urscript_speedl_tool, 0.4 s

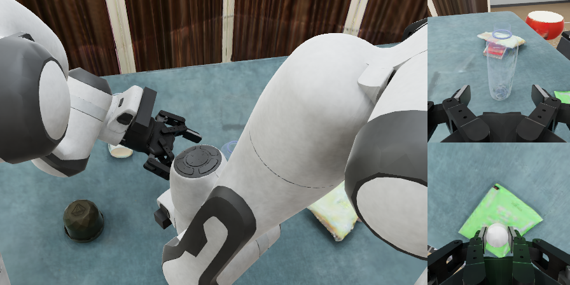R -15 853 358, 3 100 -7, 74 3 67, 29. L -39 767 566, 86 50 -10, -10 -2 -99, 85. Camera 887, 0 79 62, 100 0 0

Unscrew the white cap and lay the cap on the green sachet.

speedl(in_tool([0.000, 0.000, 0.000, 0.00, 0.00, 0.00]), a=5) # right
rq_move(217) # right
speedl(in_tool([0.000, 0.000, 0.000, 0.00, 0.00, 0.00]), a=5) # left
rq_move(1) # left
